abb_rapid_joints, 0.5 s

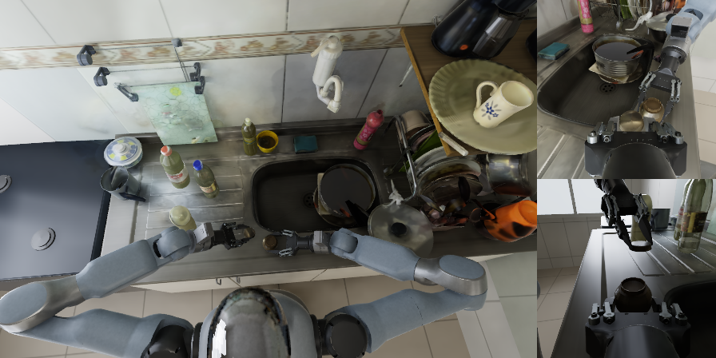R joints -145 -15 75 121 55 14 -22, 307 -47 167, 15 90 -41, 99 -16 -1, 59. L joints 117 20 -75 -135 -78 22 12, 335 25 245, 23 -73 -65, -96 -29 -1, 43. Camera 70 -37 1266, 43 -2 -90, -7 -100 -1
T_ROB_R: MoveAbsJ [-145.3,-15.5,74.8,121.4,55.2,14.5,-21.8], vmax, fine, tool0;
T_ROB_R: g_MoveTo 58.8;
T_ROB_L: MoveAbsJ [117.3,19.6,-74.8,-134.8,-78.3,21.8,11.6], vmax, fine, tool0;
T_ROB_L: g_MoveTo 43.0;

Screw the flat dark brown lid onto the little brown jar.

T_ROB_R: g_MoveTo 41.3;
T_ROB_L: MoveAbsJ [118.2,24.7,-73.9,-135.2,-81.7,19.3,7.0], vmax, fine, tool0;
T_ROB_L: g_MoveTo 30.3;
